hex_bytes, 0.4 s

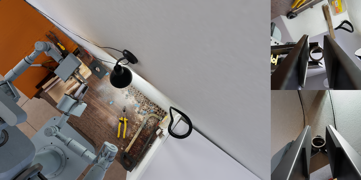R -275 1162 268, 55 -21 81, 62 75 -23, 19. L -281 1177 293, 72 18 -67, 68 -38 63, 18. Camera 1382, 2 98 21, 100 -2 0

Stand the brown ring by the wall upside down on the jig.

7FC8087FC8008008009EC7FF8057FF800800800DB2
